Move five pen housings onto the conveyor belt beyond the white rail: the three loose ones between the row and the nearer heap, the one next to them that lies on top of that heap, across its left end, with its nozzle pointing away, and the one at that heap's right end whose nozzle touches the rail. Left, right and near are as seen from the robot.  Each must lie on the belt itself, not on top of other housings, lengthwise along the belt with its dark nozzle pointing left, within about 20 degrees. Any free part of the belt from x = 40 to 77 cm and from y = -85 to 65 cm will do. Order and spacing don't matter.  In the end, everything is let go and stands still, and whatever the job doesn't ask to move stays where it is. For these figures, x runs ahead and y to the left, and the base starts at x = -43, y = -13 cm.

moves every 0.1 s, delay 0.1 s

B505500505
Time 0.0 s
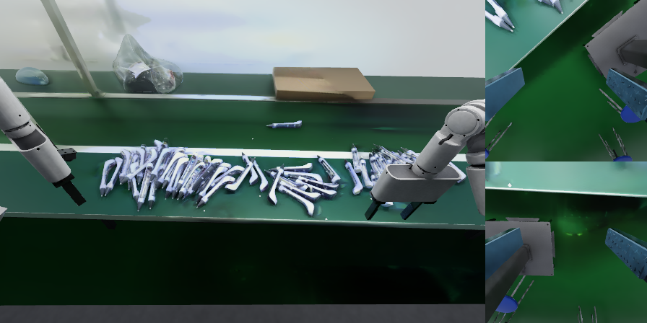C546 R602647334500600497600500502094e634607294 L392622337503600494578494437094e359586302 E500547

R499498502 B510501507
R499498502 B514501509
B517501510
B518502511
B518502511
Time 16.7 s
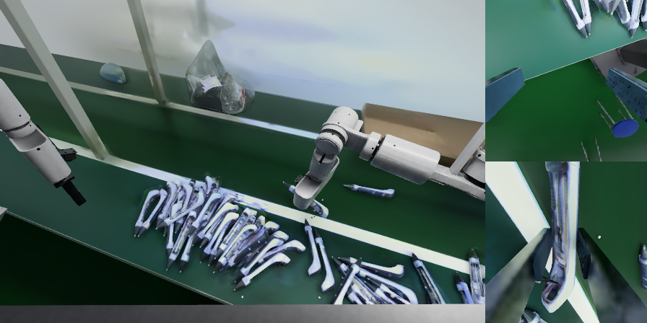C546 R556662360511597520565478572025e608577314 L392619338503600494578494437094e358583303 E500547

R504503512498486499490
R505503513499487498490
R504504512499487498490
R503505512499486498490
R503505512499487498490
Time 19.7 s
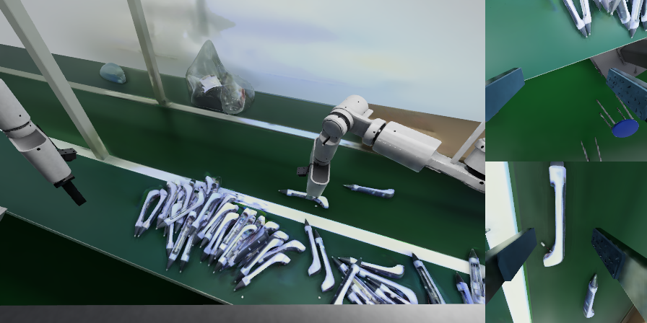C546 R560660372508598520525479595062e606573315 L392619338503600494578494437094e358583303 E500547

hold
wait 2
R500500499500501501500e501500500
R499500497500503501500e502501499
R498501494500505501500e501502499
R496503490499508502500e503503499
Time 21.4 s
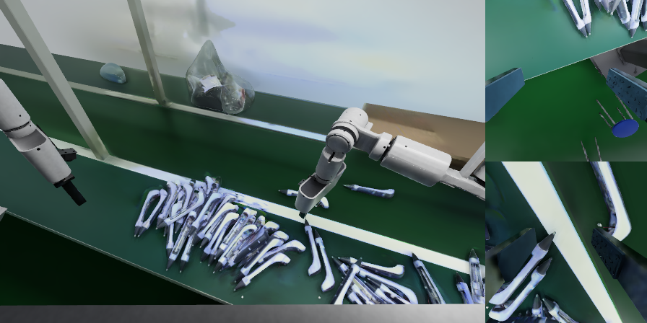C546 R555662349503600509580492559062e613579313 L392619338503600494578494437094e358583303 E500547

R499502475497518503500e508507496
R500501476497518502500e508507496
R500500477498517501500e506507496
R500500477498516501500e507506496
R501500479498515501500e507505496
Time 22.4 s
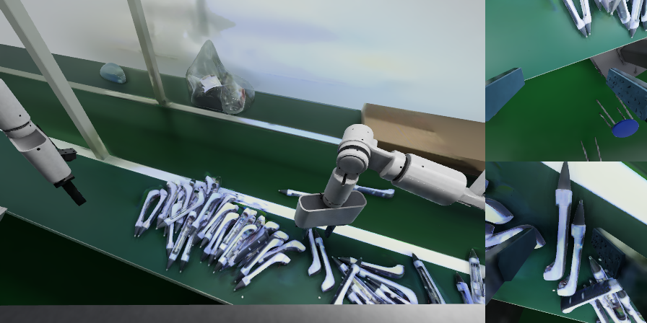C546 R555662328501600500600499507062e619585309 L392619338503600494578494437094e358583303 E500547

R501500495499503500500e503501499
R500500498e500500500
hold
hold
hold
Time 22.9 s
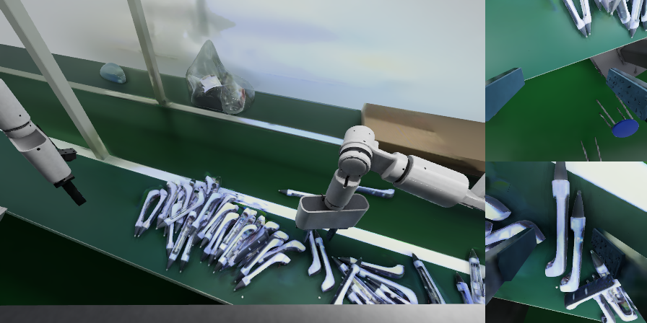C546 R555662327501600499600499504062e620586309 L392619338503600494578494437094e358583303 E500547

hold
R500500505500501500472
R499501511500501501472
R498501513501500501482
R498500514501501500494
R498500514
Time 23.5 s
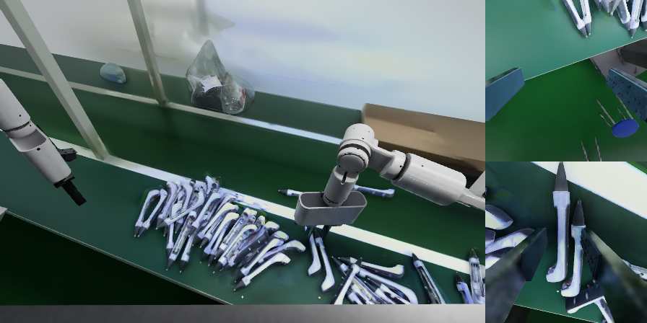C546 R555663331501600499600499503037e619586309 L392619338503600494578494437094e358583303 E500547

R498501513
R498501513
R498500513
R498500513
R499503510500501500500
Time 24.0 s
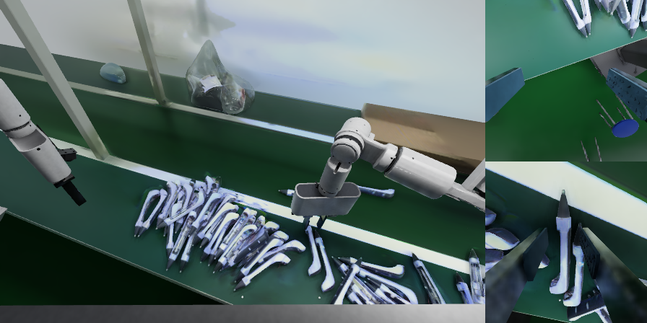C546 R554663338501600499600499503035e616585310 L392619338503600494578494437094e358583303 E500547

R499505508
R499507504
R500507501
R500507500
R500507500
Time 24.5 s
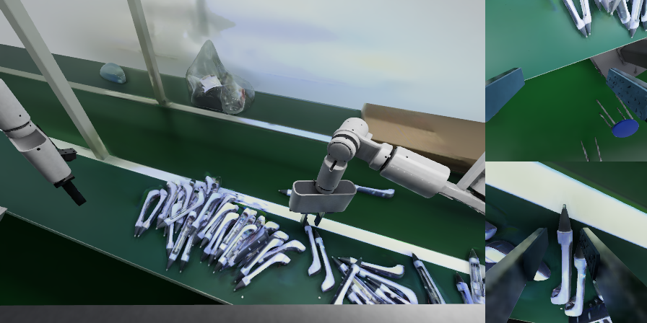C546 R554666342501600500600499502035e614586310 L392619338503600494578494437094e358583303 E500547

R500507500
R500507500
R500507500
R500508499
R500508499
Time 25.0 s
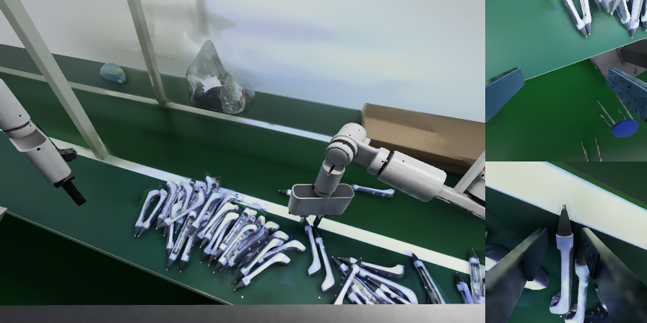C546 R553670342501600500600499502035e614587310 L392619338503600494578494437094e358583303 E500547

R500507500
R500504500500500500465
R500501500500500500465
R500500500500500500477
R500500500500500500481
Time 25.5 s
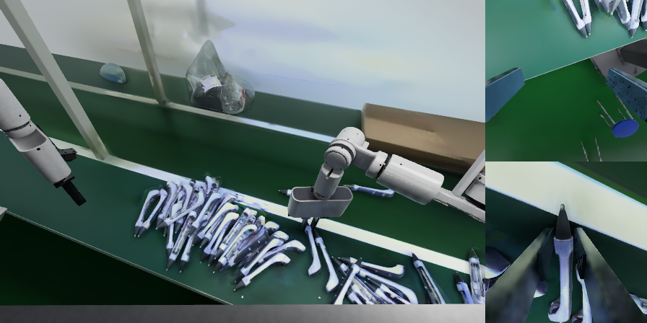C546 R553672341501600500600499502021e613589309 L392619338503600494578494437094e358583303 E500547

R500500500500500500481
R500500500500500500481
R500494500
R500487500
R500486500
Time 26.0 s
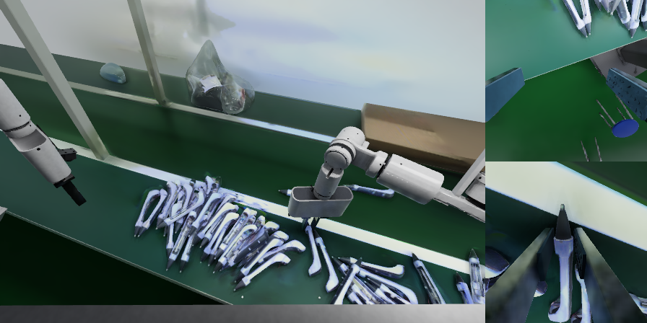C546 R553670341501600500600499502021e613588309 L392619338503600494578494437094e358583303 E500547

R499486500
R500486500
R500486500
R501486500
R501486500
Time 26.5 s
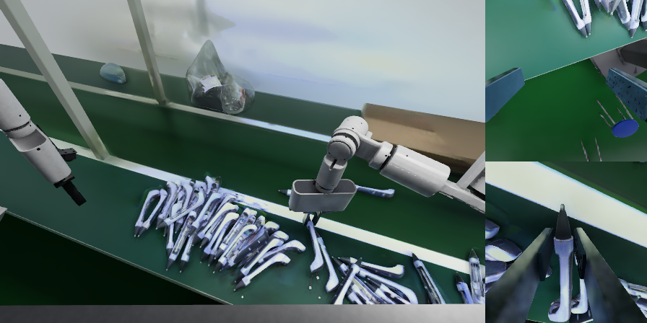C546 R553663341501600500600499502021e614584311 L392619338503600494578494437094e358583303 E500547

R500486500
R500486501
R500492501
R500498500
hold
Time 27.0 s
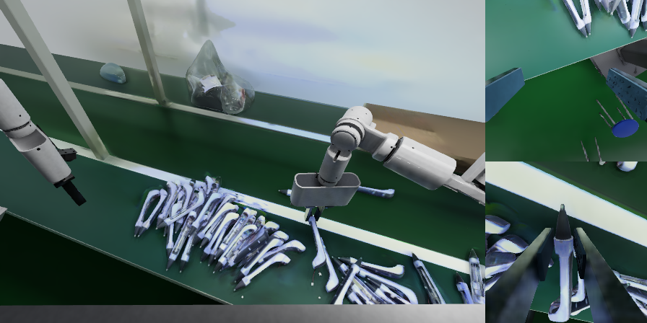C546 R553658342501600500600499502021e614582312 L392619338503600494578494437094e358583303 E500547

hold
R505500503500497500490
R511500506500493500490
R513499506500493500490
R512499506500493500490
R512500507500493500490
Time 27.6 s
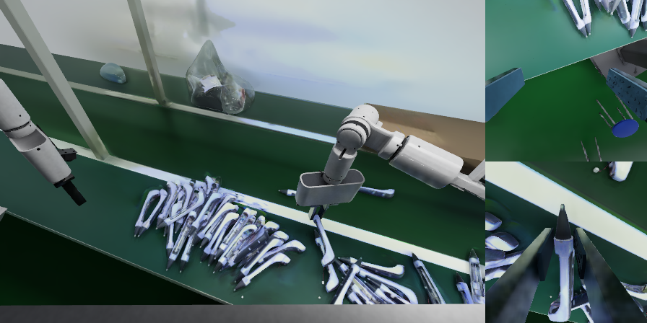C546 R558658344501600500599499513021e618580311 L392619338503600494578494437094e358583303 E500547

R512500507500491500490
R512500506500488500490
R512500506500488500490
R512500507500488500490
R512500507500488500490
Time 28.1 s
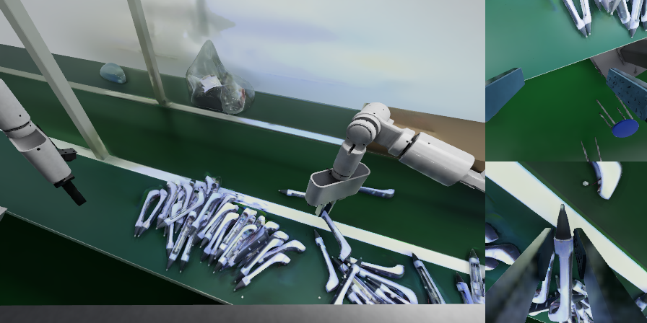C546 R565658347501600500594499535021e622579311 L392619338503600494578494437094e358583303 E500547

R512499506500488500490
R512500506500488500490
R512501507500488500490
R512501507500488500490
R513502506500488500490
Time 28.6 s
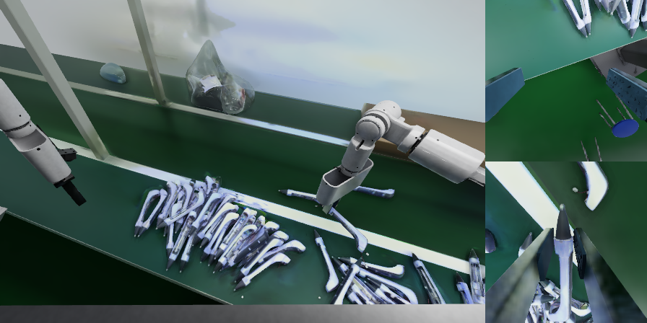C546 R571658350501600500584499555021e625577310 L392619338503600494578494437094e358583303 E500547

R512502506500488500490
R512503506500488500490
R511504506500488500490
R511504506500488500490
R511504506500488500490
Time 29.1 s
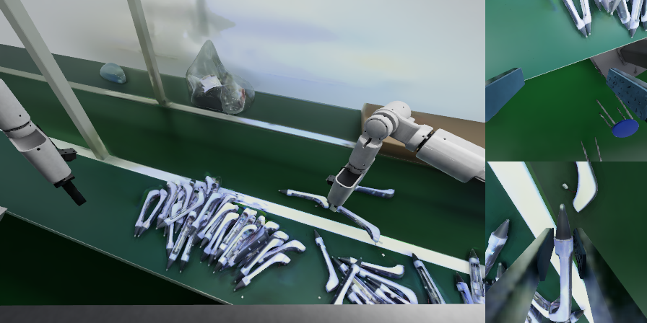C546 R578660354501600500566499575021e628577309 L392619338503600494578494437094e358583303 E500547

R511505506500488500490
R511506506500488500490
R511506505500488500490
R511506505500488500490
R511507506500488500490
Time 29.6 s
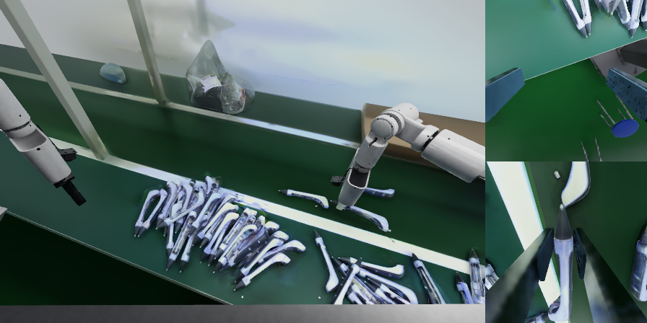C546 R584663358501600501545499589021e630577308 L392619338503600494578494437094e358583303 E500547

R510507506500488500490
R509507505500490500490
R509508504500491500490
R508510504500495500490
R506512503
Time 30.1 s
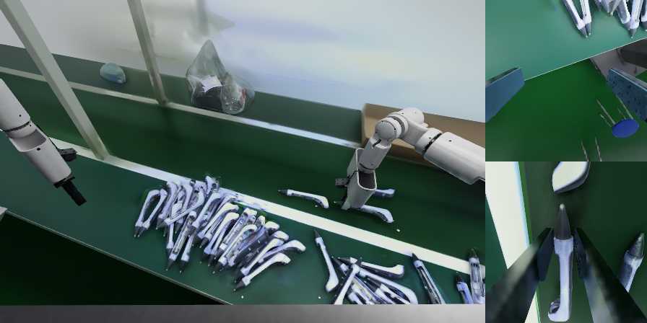C546 R589668360500600501529499596021e630578308 L392619338503600494578494437094e358583303 E500547

R503512501
R501510500
R500508500
R500507500
R500504500499500500514
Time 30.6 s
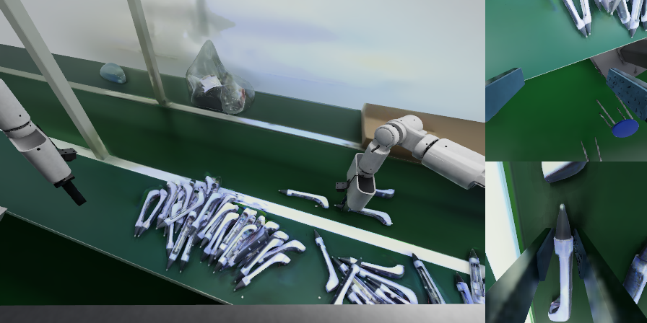C546 R590673360500600501530499596021e630580307 L392619338503600494578494437094e358583303 E500547

R500501500499500500514
R500500500500500500509
hold
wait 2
R500494501
R500488500
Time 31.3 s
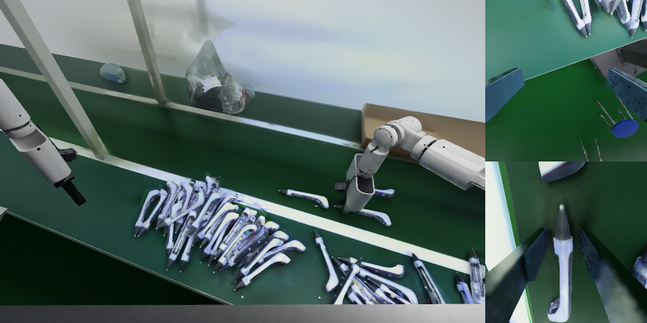C546 R590673360500600500530500596034e629580308 L392619338503600494578494437094e358583303 E500547

R500486500
R500486500
R500486501
R500486501500500500529
R500486500500500500529
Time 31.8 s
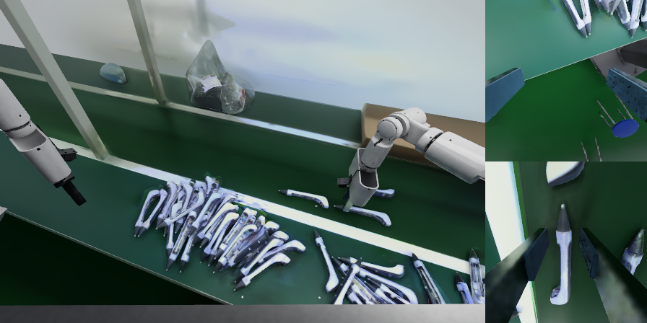C546 R590666361501600500529500596045e630576308 L392619338503600494578494437094e358583303 E500547

R500486500500500500518
R501486500
R501487500
R500493500
hold
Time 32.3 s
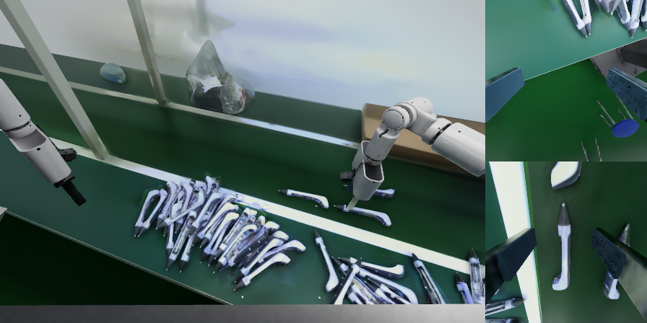C546 R590659361501600500529500596063e631574309 L392619338503600494578494437094e358583303 E500547

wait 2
Re501500500
R498501498500502500500e501501499
R496501496500504500500e500501499
R494501494500505500500e500502499
R493502492500506499500e499503499
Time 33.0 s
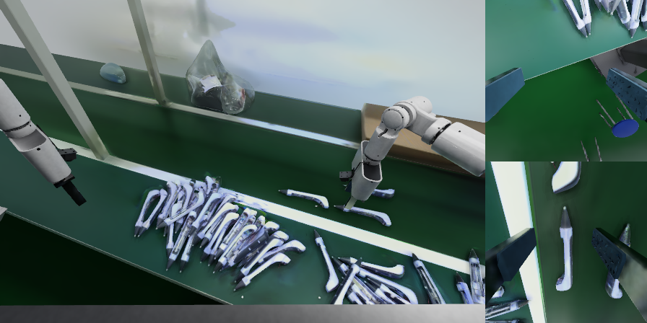C546 R588659359500600500535500594063e631574308 L392619338503600494578494437094e358583303 E500547

R492502490499508499500e499503500
R490502489499509500500e499504500
R488503488500510500500e499505499
R488503486500512499500e499505499
R488503485500512499500e498505499
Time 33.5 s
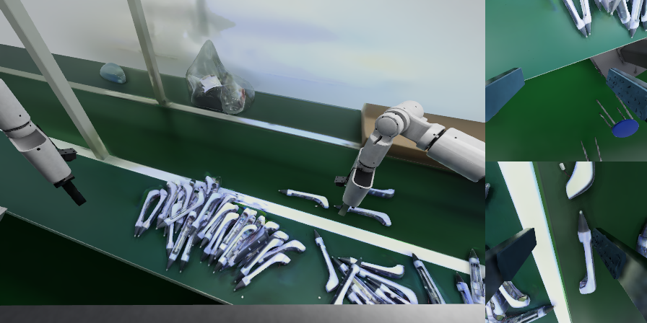C546 R583660354501600499551500586063e631576308 L392619338503600494578494437094e358583303 E500547

R487503484500512499500e498505499
R487502483499514499500e498506499
R486502482500514500500e498506499
R486503481500514500500e499506498
R487502481500515499500e498506499
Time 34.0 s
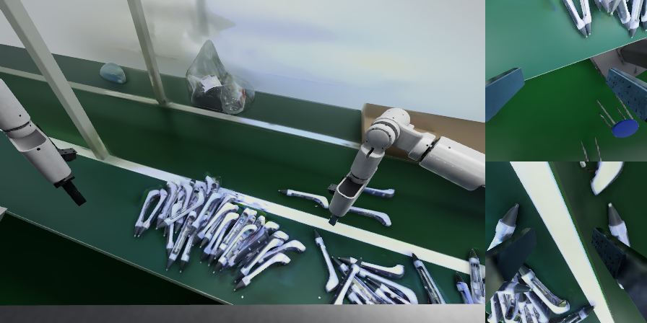C546 R575662343502600498575500567063e630579307 L392619338503600494578494437094e358583303 E500547

R488501481500515499500e498506498
R488501480500515500500e499507498
R489501480501515500500e500506498
R489501481501514500500e499506498
R490501482500514500500e498506499
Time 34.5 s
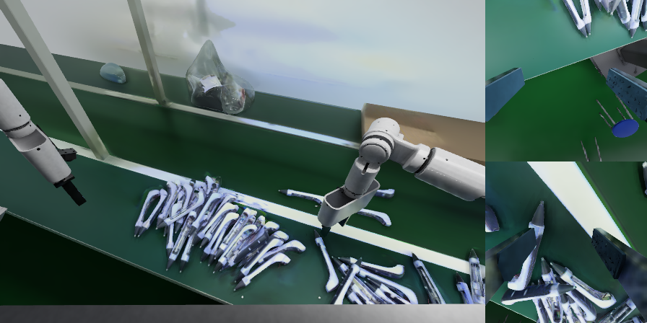C546 R569662334502600498590499544063e629582307 L392619338503600494578494437094e358583303 E500547

R491501482500513500500e498506499
R491500483501512500500e498505498
R492500484501512500500e498505499
R493500486500511500500e499505498
R494499487500510501500e499504499
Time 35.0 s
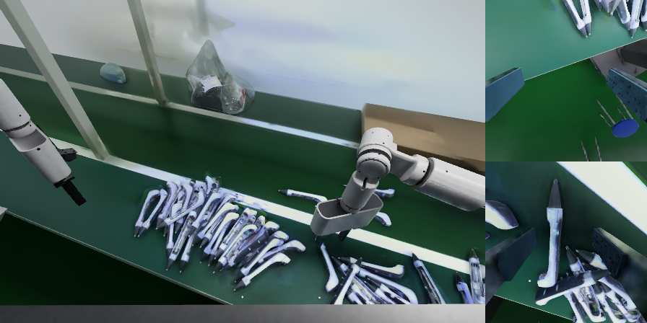C546 R564663324502600498599498517063e628585306 L392619338503600494578494437094e358583303 E500547

R495499489501508501500e500503498
R496500491501507500500e499503499
R497500492500506500500e499502500
R498500494500504500500e500501499
R499499497e500501500
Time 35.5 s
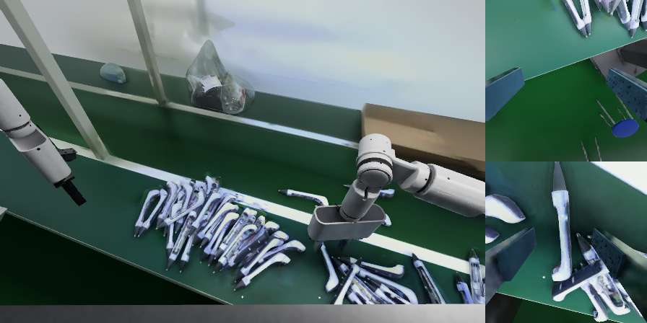C546 R562662319501600499600499504063e628587305 L392619338503600494578494437094e358583303 E500547

Re500500500
hold
hold
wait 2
R500502502500499500468
R500504505500497500468
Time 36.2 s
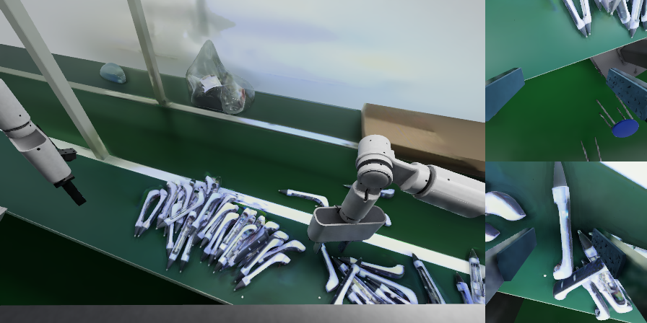C546 R562662319501600499600499505052e628587305 L392619338503600494578494437094e358583303 E500547

R500504506500496500478
R500503506500497500491
R500504504500497500500
R500505503
R500506502500498500500
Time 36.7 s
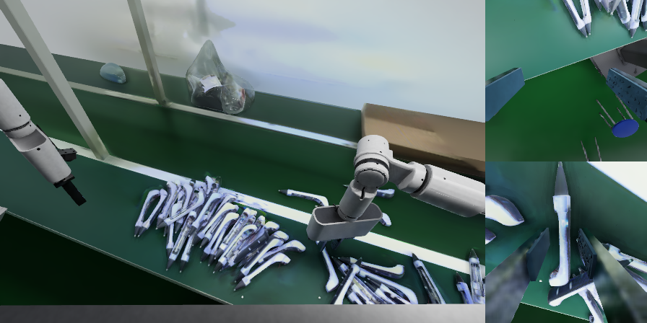C546 R562664321501600499599499510032e628587305 L392619338503600494578494437094e358583303 E500547

R500507501500497500500
R500507500
R500507500
R500507500
R500507500
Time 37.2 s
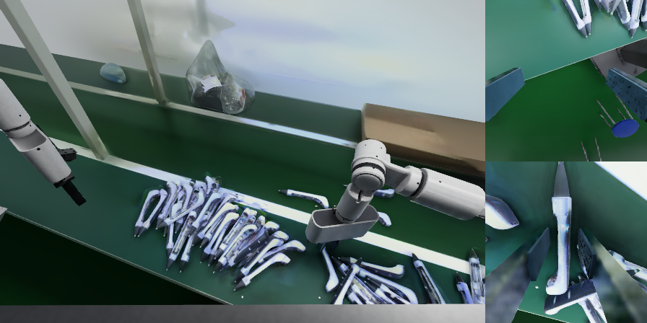C546 R562668322501600499599499513031e627589304 L392619338503600494578494437094e358583303 E500547

R500507500
R500508500
R499508499
R499507499
R500504500500500501469
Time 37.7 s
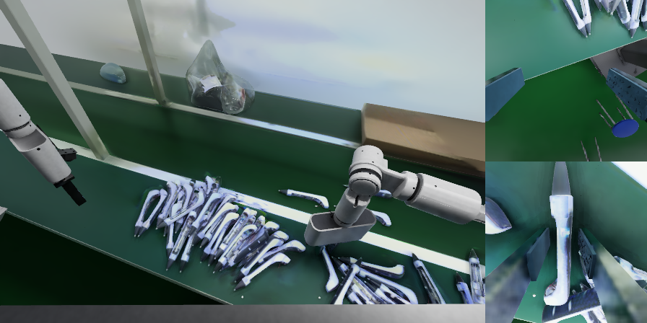C546 R562672322501600499599499513031e627591304 L392619338503600494578494437094e358583303 E500547

R500501500500500500469
R500500500500500500481
R500499500500500500486
R500500500500500500486
R500500500500500500486
R500494500
R500488500
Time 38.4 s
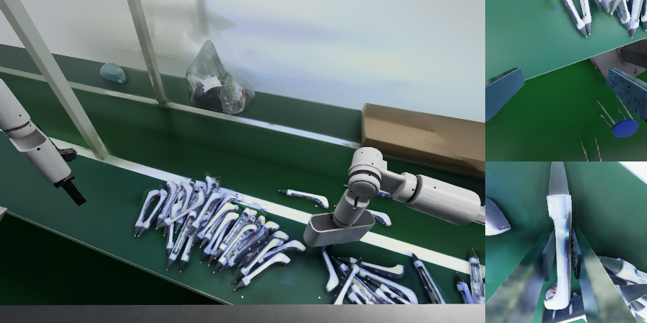C546 R562672322501600499599499513016e627591304 L392619338503600494578494437094e358583303 E500547

R500486501
R500486500
R500486500
R500486501
R500486501
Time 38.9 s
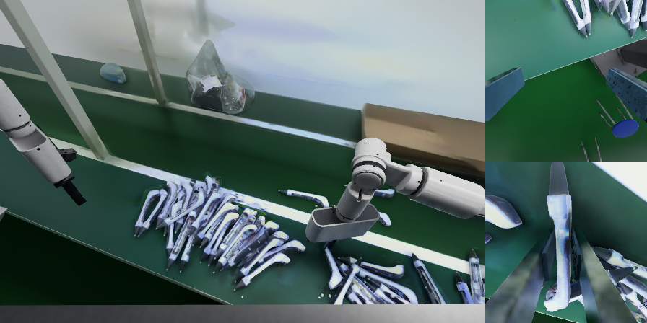C546 R562665322501600499599499513016e627587305 L392619338503600494578494437094e358583303 E500547

R500486500e502487505
R500492500e502490503
R500497501
hold
hold
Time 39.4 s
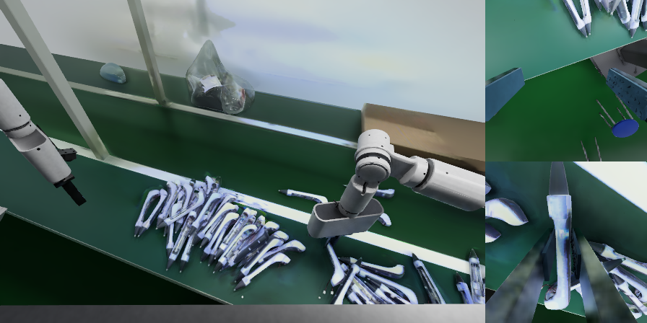C546 R562661322501600499599499513015e628584307 L392619338503600494578494437094e358583303 E500547

R502500505500497500490
R504500511500495500490
R505500513501495499490
R505500513501495499490
R505500513500495500490
R504499513500495500490
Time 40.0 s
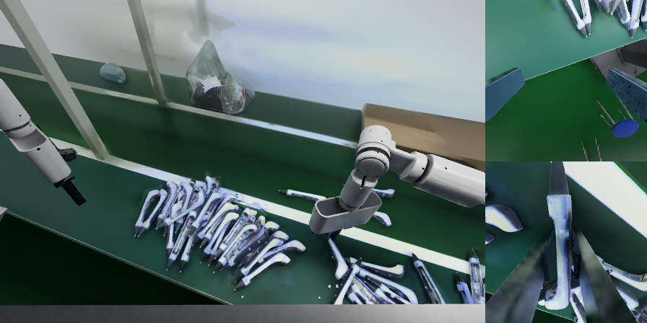C546 R564661328502600500597498524015e628582307 L392619338503600494578494437094e358583303 E500547

R504499513501494499490
R504499513501492499490
R505500513501492499490
R504500513501493499490
R504499513501492499490
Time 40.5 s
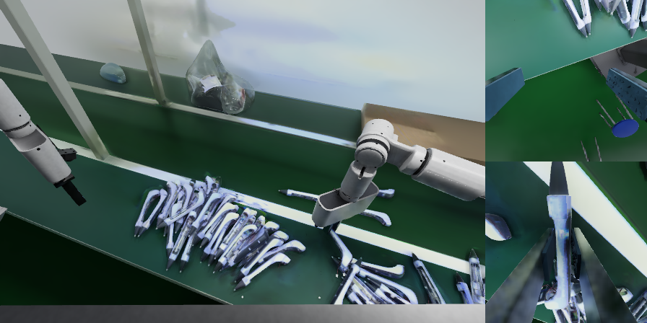C546 R567661334503600501593497536015e628581308 L392619338503600494578494437094e358583303 E500547

R504499513501492499490
R504500513501492499490
R504500513501492499490
R505499513501493499490
R505499513501492499490
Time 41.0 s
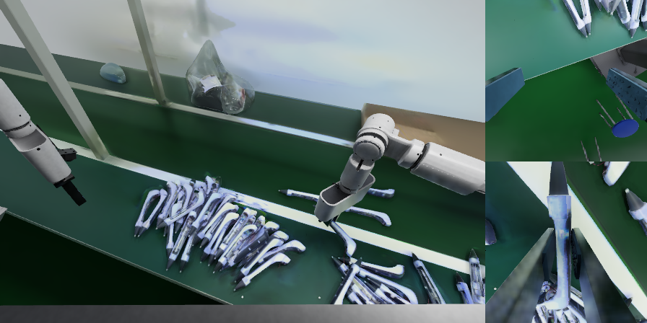C546 R569661342505600504586494551015e627579309 L392619338503600494578494437094e358583303 E500547

R504500514501492499490
R504500514500492499490
R504499513500492499490
R504499513501493499490
R504499513501492499490
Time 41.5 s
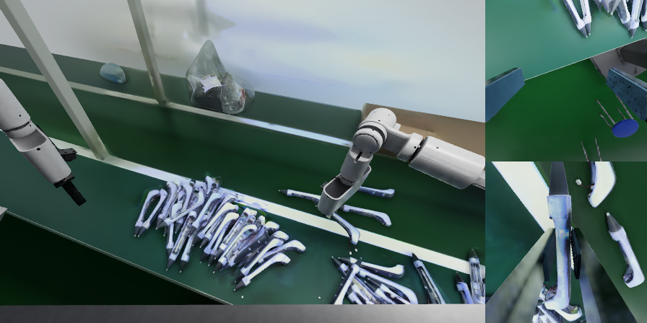C546 R572661348506600505577492563015e626577310 L392619338503600494578494437094e358583303 E500547

R504500513501492499490
R505500513501493500490
R505500513501492500490
R504500513501492499490
R504500513501492499490
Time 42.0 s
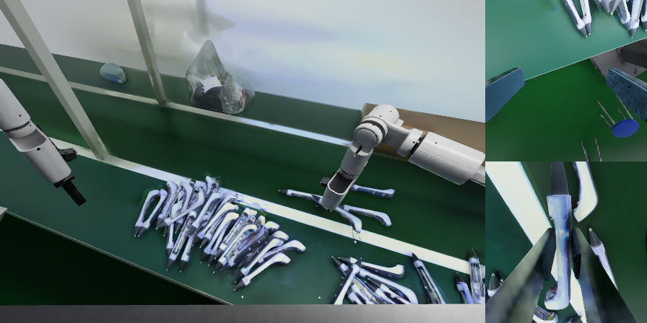C546 R574662355506600508566490575015e625576310 L392619338503600494578494437094e358583303 E500547

R504500513501492499490
R505501513501493499490
R504502513501492499490
R504502513500492499490
R504502512500493499490
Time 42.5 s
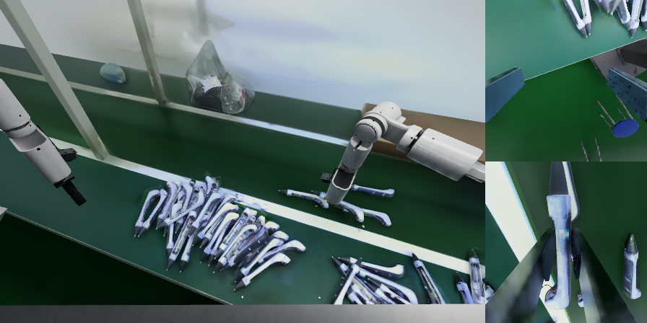C546 R577663363506599510552488585015e623575311 L392619338503600494578494437094e358583303 E500547

R504503512501492499490
R504503513501492499490
R503503513501493499490
R503504512501492499490
R504504512501492499490
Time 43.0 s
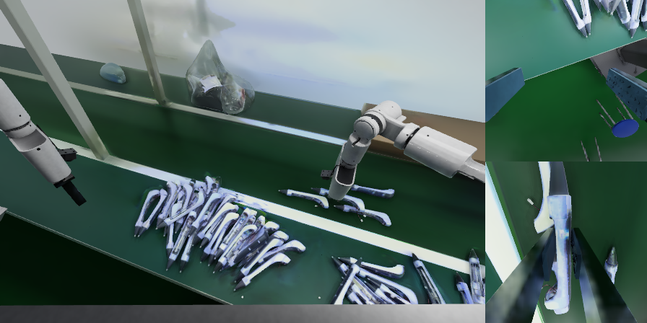C546 R579664369506599513539486591015e621575312 L392619338503600494578494437094e358583303 E500547

R504504512501492499490
R504505512501492499490
R503506511500495500490
R503508510
R502510507
